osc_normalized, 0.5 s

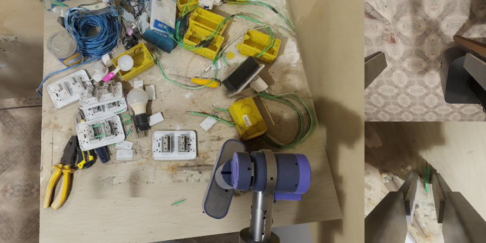R 422 -261 17, 0 0 -100, -93 36 0, 16. L 417 472 152, -1 2 -100, -2 -100 -2, 90. Camera 380 -169 748, 27 -2 -96, -2 -100 1

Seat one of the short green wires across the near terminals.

[-0.004, 0.008, 0.001, -0.001, 0.000, 0.001, 1.00, 0.000, 0.000, 0.000, 0.000, 0.000, 0.000, -0.98]
